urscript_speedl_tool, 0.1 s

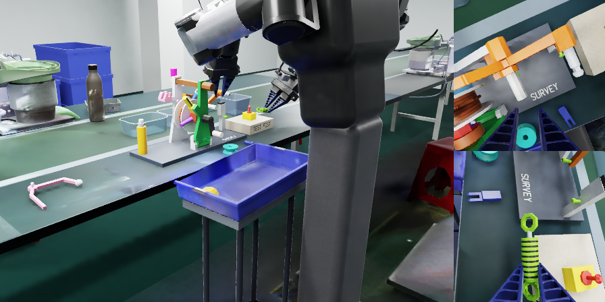R 154 371 1548, -67 70 -24, -63 -38 67, 17. L -25 296 1452, -15 94 31, 91 0 43, 24. Camera 473, 0 33 94, 100 -1 0

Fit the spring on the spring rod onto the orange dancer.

speedl(in_tool([0.023, 0.011, -0.005, -0.11, 0.06, -0.04]), a=5) # right
rq_move(255) # right
speedl(in_tool([0.000, 0.000, 0.000, 0.00, 0.00, 0.00]), a=5) # left
rq_move(194) # left
